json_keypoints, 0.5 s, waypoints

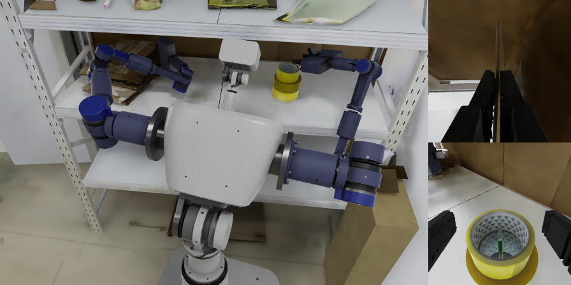R 762 -155 208, 51 80 -32, 84 -54 0, 59. L 814 512 123, 63 78 -5, -3 -4 -100, 3. Base. Camera -603 -212 981, 69 22 -69, 30 -95 0
{"right": {"points": [700.2, -250.6, 246.2, 728.3, -133.5, 207.7, 795.0, -176.5, 207.6]}, "left": {"points": [738.7, 418.5, 129.4, 813.7, 511.3, 111.8, 814.4, 512.2, 135.1]}, "base": [0.0, 0.0, 0.000]}

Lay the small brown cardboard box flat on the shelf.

{"right": {"points": [700.2, -250.6, 246.1, 727.9, -133.2, 207.8, 795.5, -176.8, 207.6]}, "left": {"points": [724.5, 405.1, 175.1, 802.1, 496.6, 164.4, 802.1, 496.8, 184.4]}}
